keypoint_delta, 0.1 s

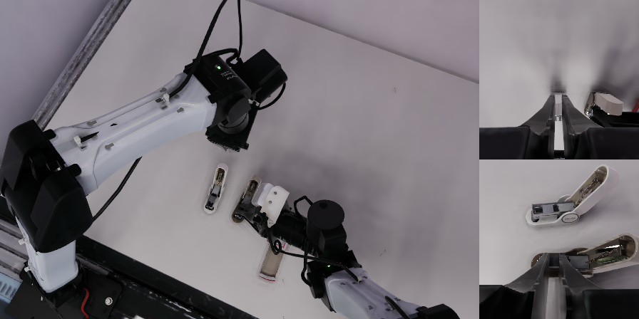R 15 722 127, -85 27 46, 48 1 88, 9. L -14 663 251, 7 98 21, 94 1 -35, 3. Camera 759, 1 95 31, 100 -1 0

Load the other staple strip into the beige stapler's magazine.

R501500500493500485505500509 L500500500496500501504501498
